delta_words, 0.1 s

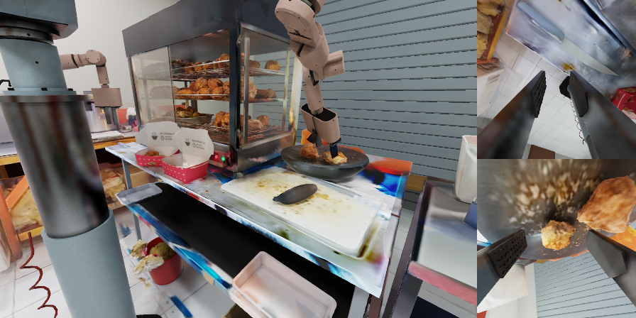R 343 208 761, 43 82 38, -33 -25 91, 82. L -718 160 1159, 1 100 0, 99 -1 -12, 32. Camera 335, 0 31 95, 100 0 0

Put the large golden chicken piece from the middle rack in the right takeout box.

R left 32 up 8 near 44 ccw 1 tipright 6 L right 0 close 1
